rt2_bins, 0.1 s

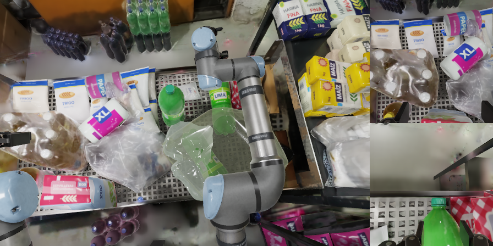R 927 -99 154, 28 -24 -93, 6 -96 26, 47. L 524 481 494, 34 0 -94, 1 -100 0, 87. Camera 365 46 1082, 29 -1 -96, -3 -100 0

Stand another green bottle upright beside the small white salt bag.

0 134 123 107 124 124 129 116 128 128 128 128 128 128 1
